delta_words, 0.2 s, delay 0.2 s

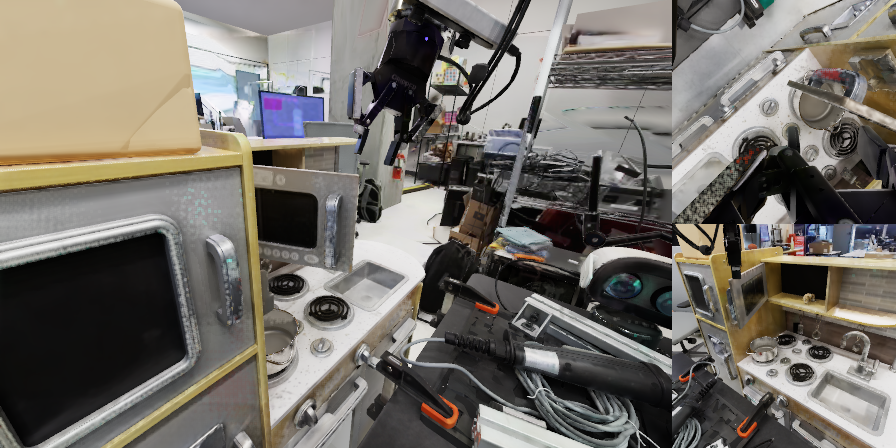R 59 44 409, -27 95 -15, -94 -29 -19, 49. Camera 544, 2 36 93, 100 -5 0

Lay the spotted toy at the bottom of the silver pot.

R left 35 down 28 away 48 tipaway 2 ccw 17 tipleft 12 open 10
